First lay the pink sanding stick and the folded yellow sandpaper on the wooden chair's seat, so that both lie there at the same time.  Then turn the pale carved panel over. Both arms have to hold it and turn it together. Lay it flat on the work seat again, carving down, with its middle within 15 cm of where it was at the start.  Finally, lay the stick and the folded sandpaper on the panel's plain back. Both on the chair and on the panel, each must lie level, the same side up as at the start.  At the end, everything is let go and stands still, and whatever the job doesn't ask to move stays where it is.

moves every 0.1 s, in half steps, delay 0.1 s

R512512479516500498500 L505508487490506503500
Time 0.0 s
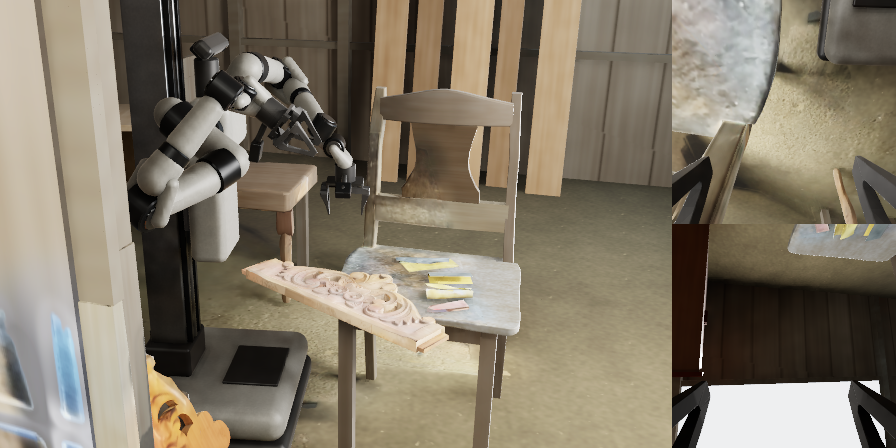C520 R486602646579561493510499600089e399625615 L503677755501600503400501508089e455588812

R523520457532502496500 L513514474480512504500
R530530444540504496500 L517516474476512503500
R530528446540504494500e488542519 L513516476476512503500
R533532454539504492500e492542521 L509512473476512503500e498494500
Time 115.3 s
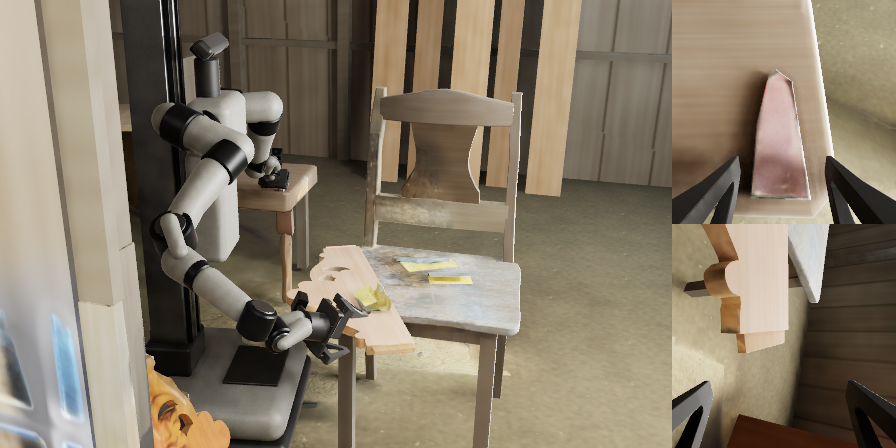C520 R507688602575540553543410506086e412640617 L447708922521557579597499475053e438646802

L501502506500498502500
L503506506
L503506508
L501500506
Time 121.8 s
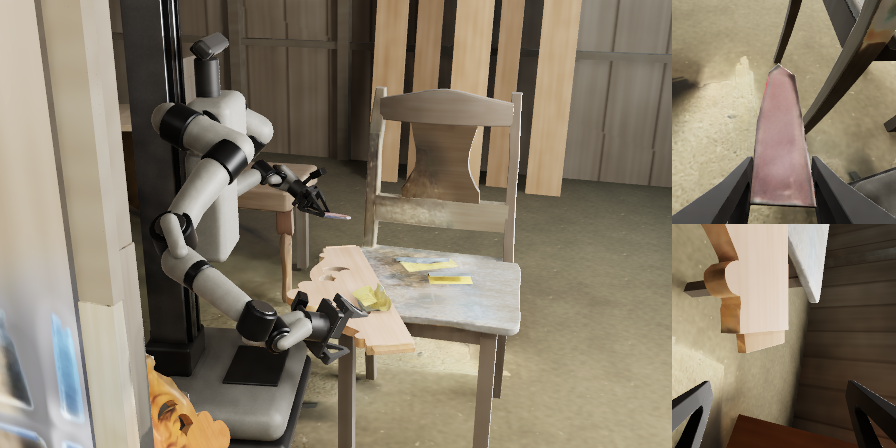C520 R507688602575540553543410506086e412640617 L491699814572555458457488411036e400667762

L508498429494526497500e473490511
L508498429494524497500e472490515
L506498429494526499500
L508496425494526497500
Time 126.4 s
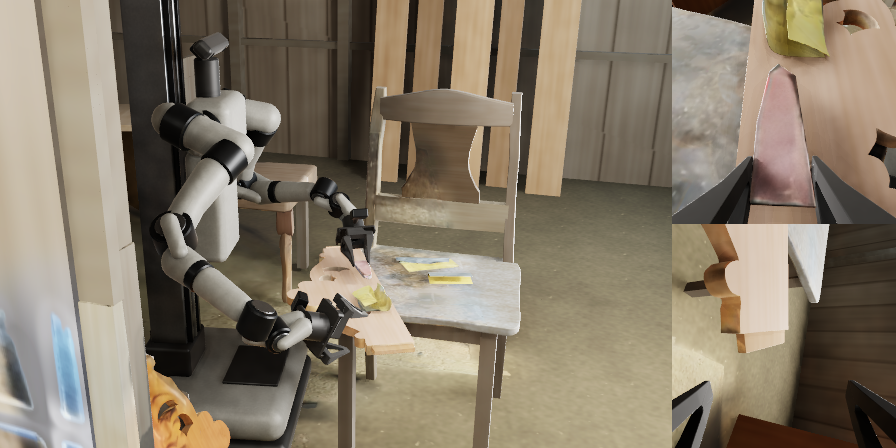C520 R507688602575540553543410506086e412640617 L513694706515557419401501483036e426663788

hold
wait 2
L500506498
L500512496
L499514494
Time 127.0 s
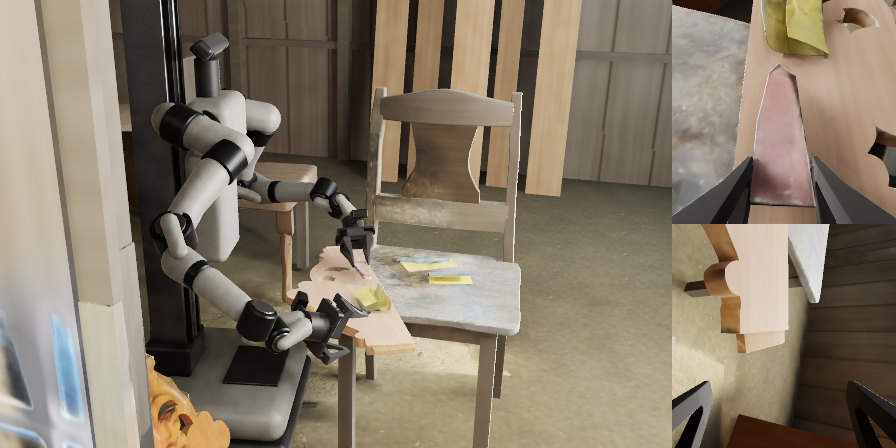C520 R507688602575540553543410506086e412640617 L512696706514557419402499483036e426663788

L502510496
L501506494
L502504496
L502502496e507494507
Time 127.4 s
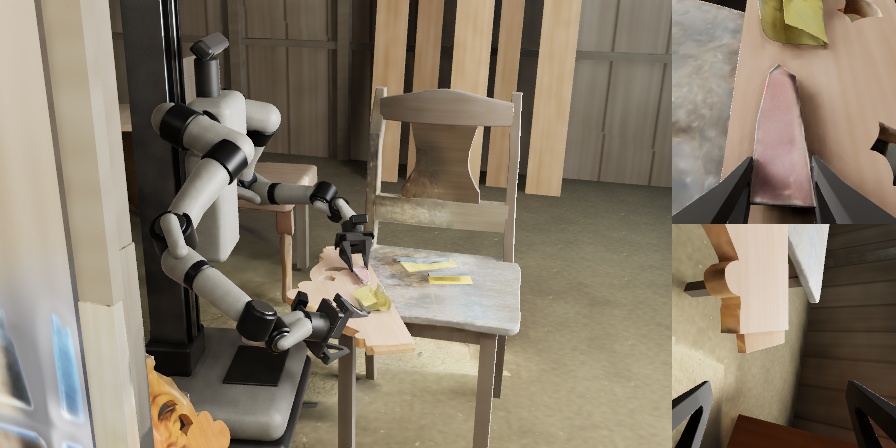C520 R507688602575540553543410506086e412640617 L512698705513557419402499483036e426663788

L504504498e509494509
L502502500502502498516
L502500500502502498516
L502498500500500498512
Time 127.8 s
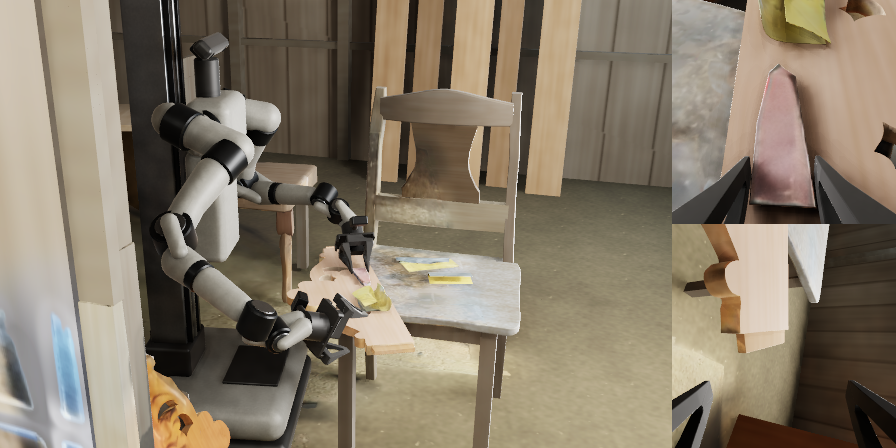C520 R507688602575540553543410506086e412640617 L512699705514557419402499483049e427662789

hold
hold
hold
hold
hold
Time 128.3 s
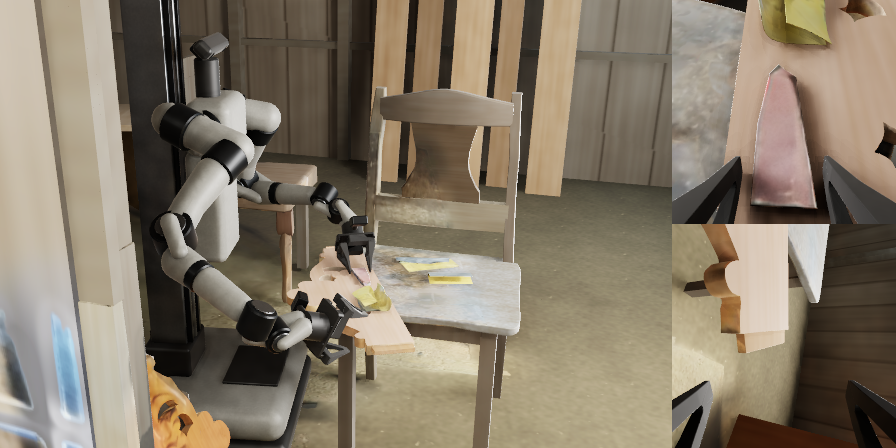C520 R507688602575540553543410506086e412640617 L512699705514557419402500482051e427662789

hold
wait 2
L499490510
L496480521
L495480527
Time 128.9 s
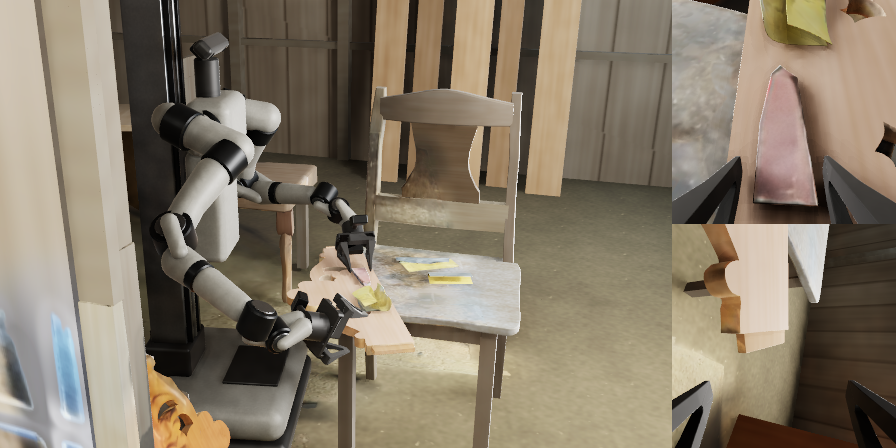C520 R507688602575540553543410506086e412640617 L513696707516557419402502482051e427662790

L491486523
L492478503492502501500
L498464484482500500500e496500500
L501454474476500499500e497504494
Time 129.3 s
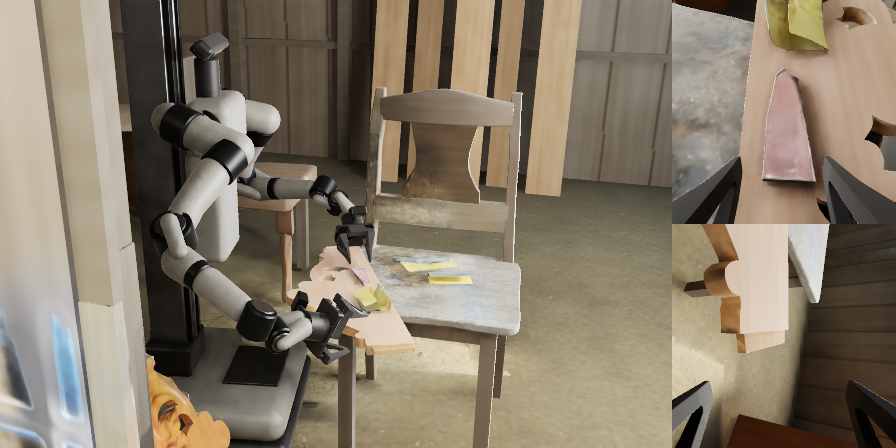C520 R507688602575540553543410506086e412640617 L512692707514552416401500483051e425661791

L505450475475500495500
L505470487485500496500
L502490496
hold
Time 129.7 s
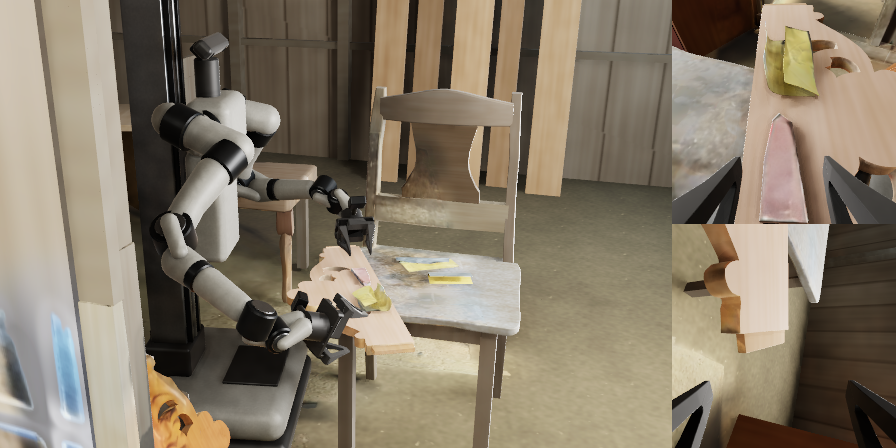C520 R507688602575540553543410506086e412640617 L512686704515543411401500483051e425662790

hold
hold
hold
hold
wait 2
